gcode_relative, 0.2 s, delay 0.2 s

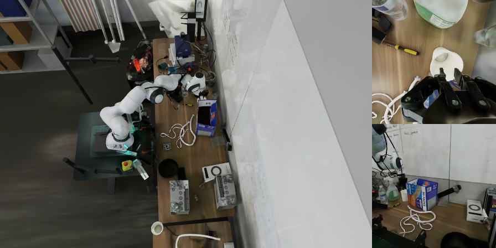R 659 416 150, 10 1 -100, 99 9 10, 29. Camera 450 -806 2053, 2 45 -89, 100 -7 -1

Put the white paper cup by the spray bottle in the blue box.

G91 G1 X1.8 Y-0.3 Z-13.4 A0.5 B0.5 C8.3 S29.4
